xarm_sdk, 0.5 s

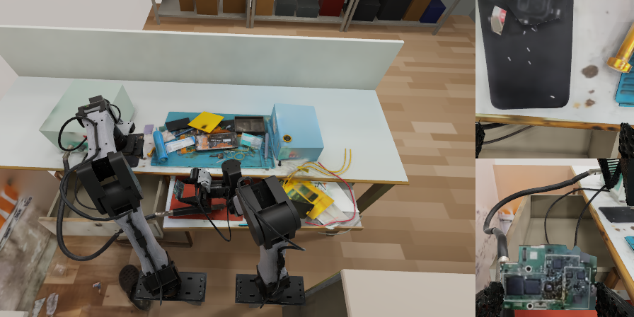R 272 136 102, 0 98 -18, 100 0 -1, 66. L 396 351 108, 9 1 -100, 6 -100 0, 93. Camera -85 -36 874, 54 0 -84, 3 -100 2
right.set_servo_cartesian([272.5, 136.0, 102.0, -176.7, -79.8, 86.5])
right.set_gripper_position(597)
left.set_servo_cartesian([395.7, 350.8, 108.5, -179.9, -5.4, 3.6])
left.set_gripper_position(842)

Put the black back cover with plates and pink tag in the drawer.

right.set_servo_cartesian([270.7, 135.9, 99.0, -173.8, -79.5, 83.6])
right.set_gripper_position(446)
left.set_servo_cartesian([396.9, 351.2, 107.2, -179.9, -5.5, 3.6])
left.set_gripper_position(850)
